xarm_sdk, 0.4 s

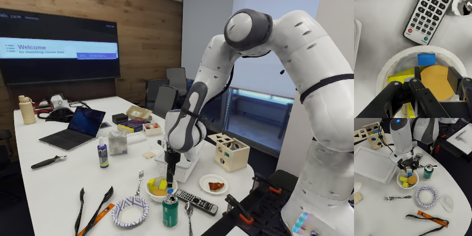R 498 127 90, -3 9 -100, -68 72 9, 43. Camera -35 572 662, 70 -62 -34, -66 -75 2
arm.set_servo_cartesian([497.9, 127.0, 89.7, 175.0, 2.1, -136.9])
arm.set_gripper_position(413)

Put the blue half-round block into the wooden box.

arm.set_servo_cartesian([504.0, 133.1, 56.5, 175.1, 2.0, -136.8])
arm.set_gripper_position(412)
